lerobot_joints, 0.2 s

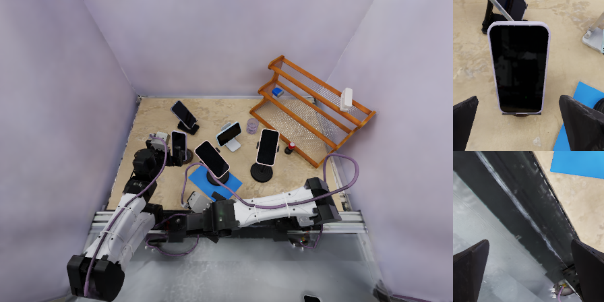R joints 97 101 86 -66 18 36, -7 30 138, 28 18 -94, 83 -53 15, 88. L joints -8 38 20 0 6 0, 280 246 159, 91 -24 -34, -24 -97 3, 88. Camera -108 12 855, 48 0 -88, 0 -100 1
{"right_j1.pos": 96.8, "right_j2.pos": 101.5, "right_j3.pos": 86.1, "right_j4.pos": -65.9, "right_j5.pos": 18.4, "right_j6.pos": 36.2, "right_grip.pos": 99, "left_j1.pos": -8.0, "left_j2.pos": 38.4, "left_j3.pos": 19.9, "left_j4.pos": -0.5, "left_j5.pos": 6.2, "left_j6.pos": -0.4, "left_grip.pos": 99}

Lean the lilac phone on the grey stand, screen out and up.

{"right_j1.pos": 96.8, "right_j2.pos": 101.5, "right_j3.pos": 86.1, "right_j4.pos": -65.9, "right_j5.pos": 18.4, "right_j6.pos": 36.2, "right_grip.pos": 100, "left_j1.pos": -7.4, "left_j2.pos": 38.8, "left_j3.pos": 20.1, "left_j4.pos": -2.3, "left_j5.pos": 7.1, "left_j6.pos": 0.2, "left_grip.pos": 100}
